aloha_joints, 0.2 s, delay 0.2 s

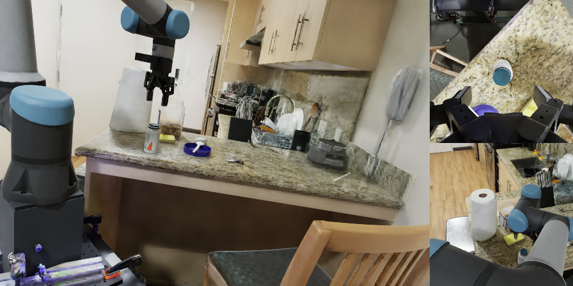R joints -176 -96 118 -112 -90 -176, 409 162 191, 0 0 -100, 0 100 0, 85. Camera -202 -670 342, 73 63 -25, 68 -72 18
[-3.074, -1.675, 2.060, -1.956, -1.570, -3.075, 1.00]

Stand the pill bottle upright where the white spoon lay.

done
